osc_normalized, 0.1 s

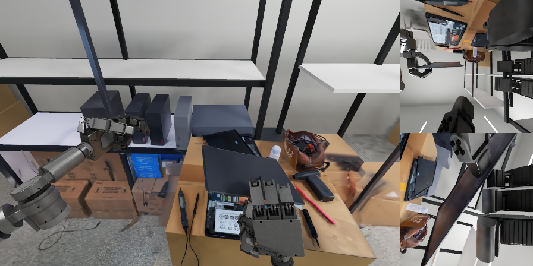R 381 -151 235, 99 5 -11, -12 26 -96, 0, tips -61 -83 121, -59 -91 115, -31 -90 88, -6 -90 64. L 553 199 300, -18 -97 15, 83 -23 -51, 53, tips -57 80 130, -65 137 125, -45 167 130, -11 105 33. Base. Camera 54 1 646, 81 -1 -58, -1 -100 0

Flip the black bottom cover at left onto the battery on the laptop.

[-0.017, -0.004, -0.013, -0.033, -0.015, -0.012, 1.00, 0.000, 0.000, 0.000, 0.000, 0.000, 0.000, 0.000, 0.000, 0.000, 0.000, 0.000, 0.000, 0.000, 0.000, 0.000, 0.000, 0.000, 0.000, 0.13, 0.000, 0.000, 0.000, 0.000, 0.000, 0.000, 0.000, 0.000, 0.000, 0.000, 0.000, 0.000, 0.000, 0.000, 0.000]
